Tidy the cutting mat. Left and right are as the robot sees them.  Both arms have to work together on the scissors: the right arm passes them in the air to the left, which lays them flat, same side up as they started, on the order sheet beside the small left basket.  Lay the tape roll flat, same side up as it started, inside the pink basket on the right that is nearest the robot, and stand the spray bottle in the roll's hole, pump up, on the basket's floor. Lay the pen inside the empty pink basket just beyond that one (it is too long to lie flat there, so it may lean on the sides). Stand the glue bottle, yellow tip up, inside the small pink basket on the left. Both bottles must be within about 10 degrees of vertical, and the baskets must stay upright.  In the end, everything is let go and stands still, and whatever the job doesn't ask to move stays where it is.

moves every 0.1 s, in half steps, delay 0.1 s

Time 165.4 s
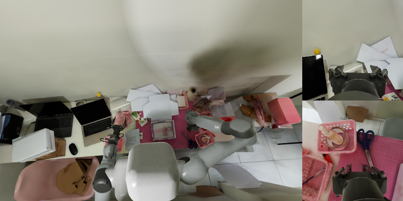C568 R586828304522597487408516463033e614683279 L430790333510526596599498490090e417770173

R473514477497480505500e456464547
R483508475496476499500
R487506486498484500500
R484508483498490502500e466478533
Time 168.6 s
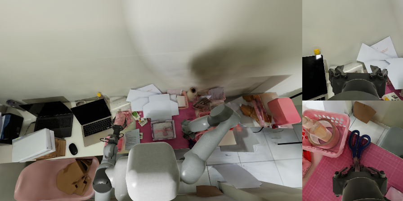C568 R580843294521597490420511441015e597682299 L430790333510526596599498490090e417770173

R500486502
R500472502
R500448500
R500432502
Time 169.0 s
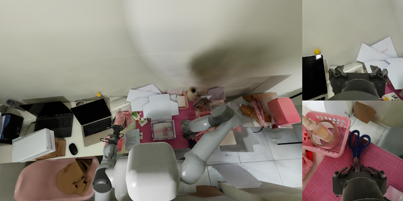C568 R580839294521597490420511441015e597678297 L430790333510526596599498490090e417770173

R499418504
R499412506
R500444508
R500480510
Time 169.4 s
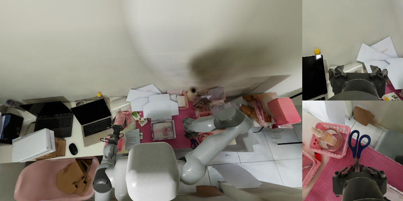C568 R580824294520597490420511441015e599666289 L430790333510526596599498490090e417770173

R502496502
hold
hold
hold
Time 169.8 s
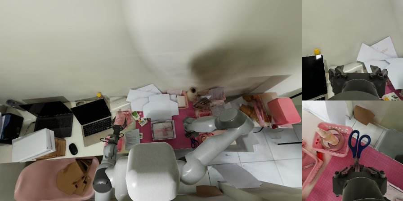C568 R580823294521597490420511441015e599664287 L430790333510526596599498490090e417770173

hold
hold
R484498503500510500490 L502490500498504502463
R469496508500520500490 L502478502495510503463
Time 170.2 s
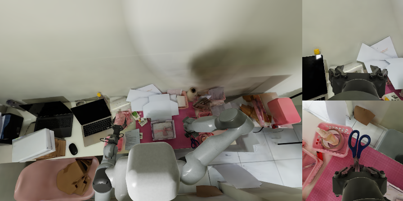C568 R579823294520597489418511444015e598664288 L430791333511528595599499489079e414770174

R455496519500528500490 L511456506495516505474
R447494523500534500490 L518440511496520509492
R442494524502536502490e463496530 L535446511494522509500e424502550
R442494524502536500490e461494530 L545450513494524509500e421504563
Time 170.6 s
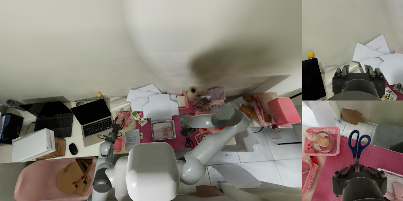C568 R568821297516597484406510467015e594664292 L434784334522535591597502476053e405771180

R447492523500534498490 L559466511492526510500
R443494523500534500490 L563476510492524510500
R445494523502536500490 L567486507492524510500
R445494523502536500490 L566492503493526507500e353430601
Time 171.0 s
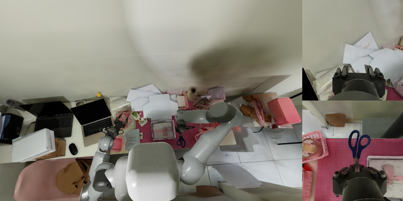C568 R558820300512597480401511491015e588664296 L444781335533543584592505461053e391770193

R443494521500534500490 L564506495492526512500
R443494523500534500490 L562514494488524513500
R443492523502536500490e492510512 L560520492488524511500e418428612
R445492521502536500490e496512511 L552524494490524512500
